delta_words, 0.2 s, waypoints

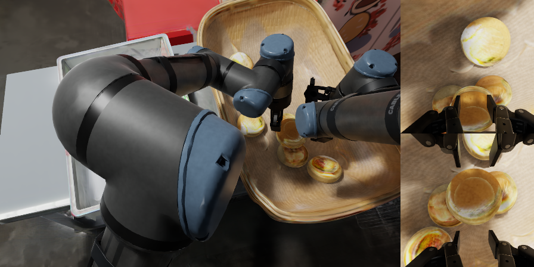R 352 786 401, -8 100 -2, 24 4 97, 48. L 238 781 432, 22 97 -9, 25 3 97, 45. Camera 894, -1 89 45, 100 1 0

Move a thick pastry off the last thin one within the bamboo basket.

R left 3 down 9 away 2 open 1 L left 4 down 12 away 1 tipaway 0 close 1
